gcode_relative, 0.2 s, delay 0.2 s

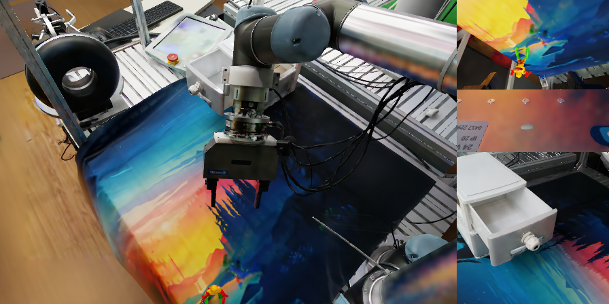R 336 213 156, -45 46 -76, -63 -77 -10, 85. Camera 150 409 713, 43 -39 -81, -64 -77 3

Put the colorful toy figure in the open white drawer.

G91 G1 X-27.2 Y26.6 Z-11.5 A2.1 B5.2 C-4.8 S84.6
